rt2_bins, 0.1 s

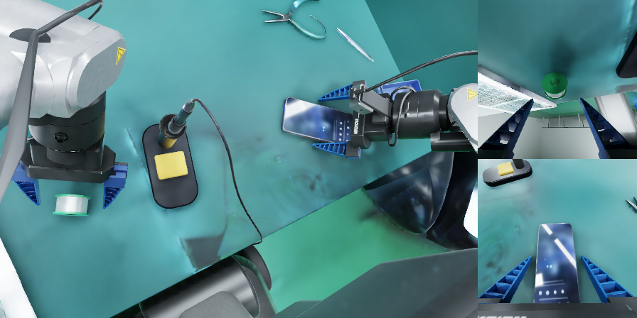R 254 -360 14, 36 50 -79, 82 -58 0, 100. L 290 146 71, -44 24 -87, -46 -89 -1, 91. Camera 208 110 726, 6 -35 -94, -41 -86 29

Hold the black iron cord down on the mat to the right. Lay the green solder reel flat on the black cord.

0 128 128 134 128 128 128 0 128 128 128 128 128 128 27
